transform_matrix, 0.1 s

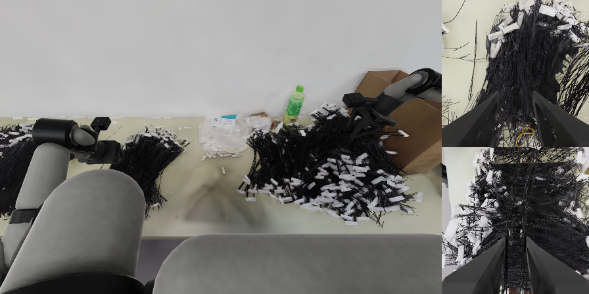R 491 -353 204, 1 33 -94, 100 -2 0, 29. L 467 428 113, 49 1 -87, 3 -100 0, 48. Base. Camera 64 62 582, 69 0 -72, 0 -100 0
right matrix: 0.021 1.000 0.008 0.491 0.944 -0.022 0.330 -0.353 0.330 0.000 -0.944 0.204; gripper: 0.029
left matrix: 0.870 0.029 0.493 0.467 0.026 -1.000 0.013 0.428 0.493 0.002 -0.870 0.113; gripper: 0.048
base: 0.000 0.000 0.000

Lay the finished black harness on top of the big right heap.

right matrix: 0.017 1.000 0.007 0.491 0.946 -0.018 0.324 -0.358 0.324 0.001 -0.946 0.202; gripper: 0.000
left matrix: 0.870 0.028 0.493 0.467 0.025 -1.000 0.012 0.428 0.493 0.002 -0.870 0.113; gripper: 0.050
